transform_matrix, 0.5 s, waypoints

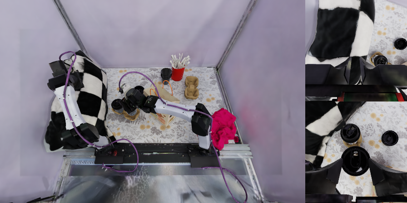R 253 173 199, 51 64 -58, 78 -62 0, 70. L 316 456 312, 67 22 -71, 32 -95 0, 24. Camera -184 4 957, 51 2 -86, 1 -100 -2
right matrix: 0.359 0.783 0.507 0.253 0.451 -0.622 0.640 0.173 0.817 -0.001 -0.577 0.199; gripper: 0.070
left matrix: 0.672 0.319 0.668 0.316 0.227 -0.948 0.225 0.456 0.705 0.001 -0.709 0.312; gripper: 0.024

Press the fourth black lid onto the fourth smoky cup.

right matrix: 0.361 0.777 0.515 0.260 0.451 -0.629 0.633 0.185 0.816 0.004 -0.577 0.153; gripper: 0.029
left matrix: 0.671 0.324 0.667 0.316 0.231 -0.946 0.227 0.455 0.705 0.002 -0.709 0.312
